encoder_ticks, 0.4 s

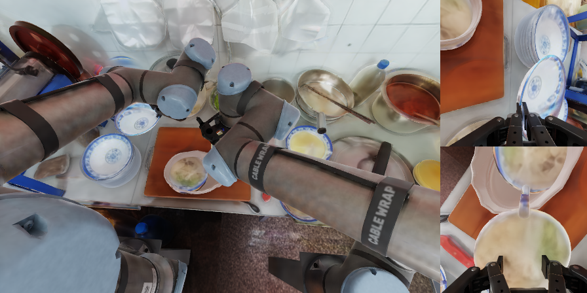R joints -36 -98 -115 -58 90 -76, 396 6 121, 0 0 -100, 78 63 -1, 54. L joints -97 -98 -112 -65 126 -191, 475 268 177, 0 59 -81, -3 81 59, 5. Camera 73 0 744, 45 7 -89, 8 -100 -4
1633,934,741,1394,3072,1187,54,940,933,769,1310,3476,-127,5

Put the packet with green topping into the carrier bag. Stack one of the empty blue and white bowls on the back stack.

1669,940,736,1392,3072,1251,14,981,986,680,1479,3475,94,0
